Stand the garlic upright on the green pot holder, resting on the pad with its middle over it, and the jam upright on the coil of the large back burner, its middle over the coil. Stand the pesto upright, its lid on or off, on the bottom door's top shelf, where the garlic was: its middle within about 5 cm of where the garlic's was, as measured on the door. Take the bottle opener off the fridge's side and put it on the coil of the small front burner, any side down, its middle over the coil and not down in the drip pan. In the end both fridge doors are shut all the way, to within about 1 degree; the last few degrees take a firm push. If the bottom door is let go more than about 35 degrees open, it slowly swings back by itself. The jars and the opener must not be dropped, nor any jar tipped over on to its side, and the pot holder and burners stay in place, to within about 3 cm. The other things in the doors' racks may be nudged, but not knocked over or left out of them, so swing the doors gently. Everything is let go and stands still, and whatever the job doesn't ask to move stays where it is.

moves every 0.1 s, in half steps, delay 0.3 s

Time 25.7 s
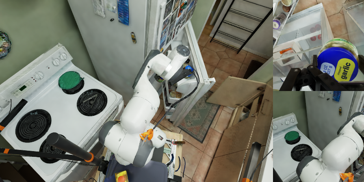C559 R541708401487595527416504446073e488648280

R405466458518470505490
R402466456520468507490
R392466452520464507490
R409470459517470507490
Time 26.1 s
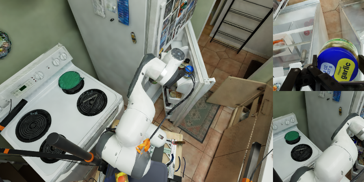C559 R530705396483594529423506437073e486654271

R408468458518468505490
R403468457520466507490
R396466454519464508490
R409470459517470507490
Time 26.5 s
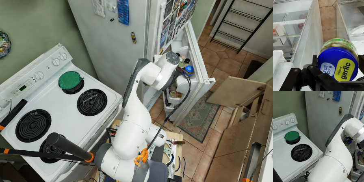C559 R519703391479593531431508429073e485661262

R415470460517472507490
R424474466515474506490
R429476470515474506490
R435478471514476505490
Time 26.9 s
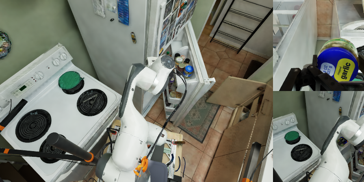C559 R509700386474591533439511421073e486667255

R441480476511478505490
R446480479511482505490
R449480482511482505490
R451482483509482504490
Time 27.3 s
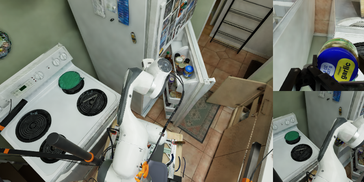C559 R503699383471589534445513418073e487672250

R452482481509482504490
R452482481509484504490
R457484485509486504490
R460484487508486503490
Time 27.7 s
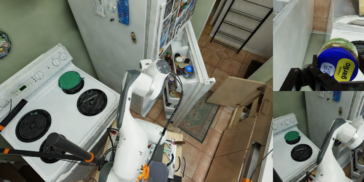C559 R500698381469589534448515416073e488674248

R465486490508488503490
R467486492508488503490
R470486491507488505490
R470486491507490505490
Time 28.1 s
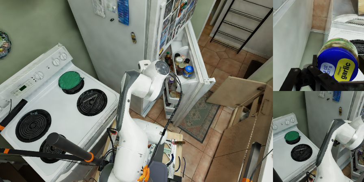C559 R498698380468588535450515415073e489676247

R476488493506492502490
R485490494504494501490
R492496497
R500498500
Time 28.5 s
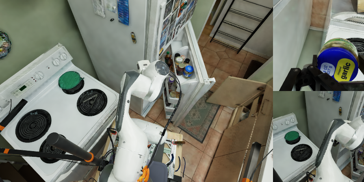C559 R495697380466587535452516414073e488676247

hold
R503502502
R503502502
R505500503
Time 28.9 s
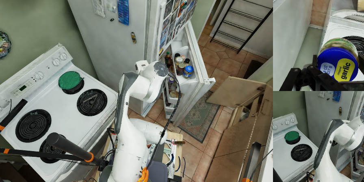C559 R493696379465587536454518413073e488678246

R503500502
R503500502
hold
hold
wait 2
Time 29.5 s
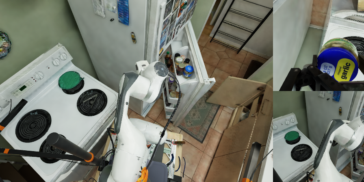C559 R494696379465587536454518413073e487678246

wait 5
R499496502e503496502
R498492506498502499490e512486504
R497486515494502498490e526468511
R496478527491502496490e546446522
R491472540486502492490e568422535
R489470558481504489490e588400552
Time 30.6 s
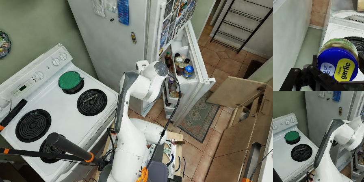C559 R494696379465587535454517413073e488677247

R483468576479504485490e605384573
R472468595478504482490e612374595
R459470615478504480490e611370621
R440476631480502476490e603372650
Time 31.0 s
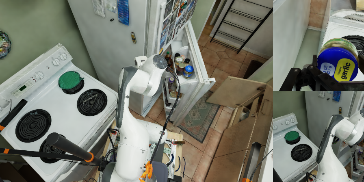C559 R493693383466589531454514412073e494669251

R420484646483502476490e588380674
R395494658487502474490e568392696
R368508664491500472490e544408713
R341522665495500472490e514428724
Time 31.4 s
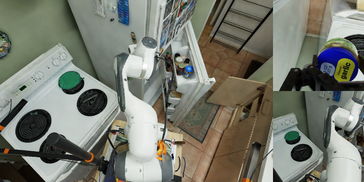C559 R487690396474594523455509411073e507653265

R311536659499498473490e485448728
R285552647504496473490e454472726
R263566630508496474490e425494716
R324546592508498481490e437504653
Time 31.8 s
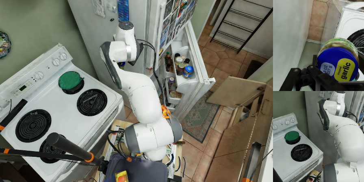C559 R469692417484597517458509410073e514641291

R312554576511496484490e420520639
R301562561516496484490e406534624
R268578546520494485490e386548621
R241598524521492488490e371562612
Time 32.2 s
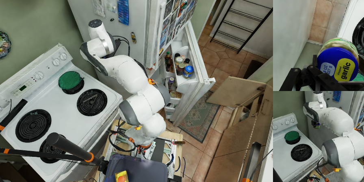C559 R439704433494598516462513408073e506638319

R306572513519494491490e397552577
R317574504519494494490e396558562
R329570497521494495490e399560547
R323570484522492496490e396566537
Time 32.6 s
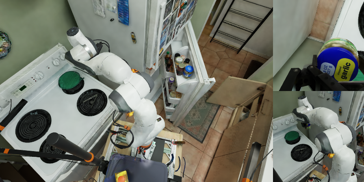C559 R409718437499598521468519407073e493644336

R324574470522492496490e397568528
R342568465519492497490e407564518
R371550471517494500490e425554509
R409524483516496501490e449538503
